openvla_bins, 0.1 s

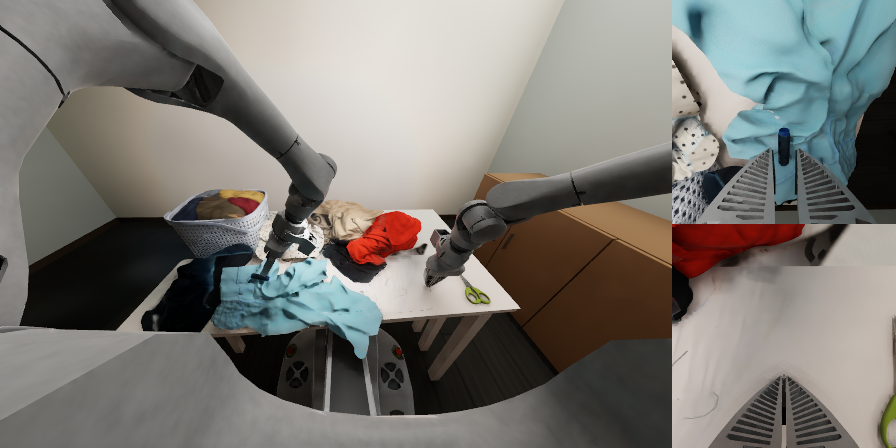R 338 216 688, 1 67 74, 100 -1 0, 0. L -234 150 626, -51 70 50, -4 56 -83, 25. Base. Camera 583, -1 -83 -56

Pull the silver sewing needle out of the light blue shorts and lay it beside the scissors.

128 128 128 128 128 128 0 128 128 128 128 128 128 55 128 128 128
